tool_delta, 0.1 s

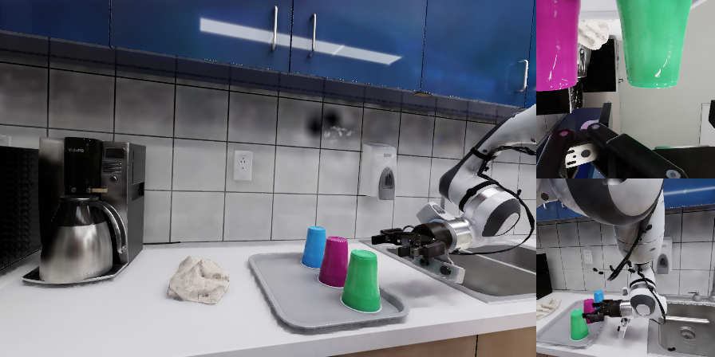R 287 174 615, -96 13 -26, 26 0 -97, 88. Camera 311, 0 4 100, 100 -5 0

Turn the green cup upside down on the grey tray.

R499501501500500500500
